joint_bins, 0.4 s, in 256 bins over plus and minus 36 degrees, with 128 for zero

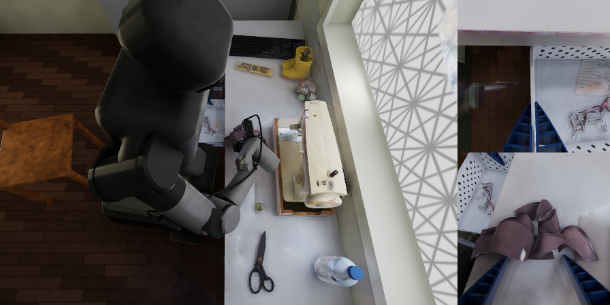R joints -37 -16 62 -82 121 -59 34, 199 133 16, -22 54 -82, 92 38 0, 80. L joints 52 42 -17 -94 -47 -2 0, -9 377 -65, 43 -2 -90, 15 -98 10, 3. Camera 194 -336 980, -6 39 -92, 99 15 0

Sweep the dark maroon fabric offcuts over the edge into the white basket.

122 134 138 138 117 140 125 201 128 128 128 128 128 128 128 0
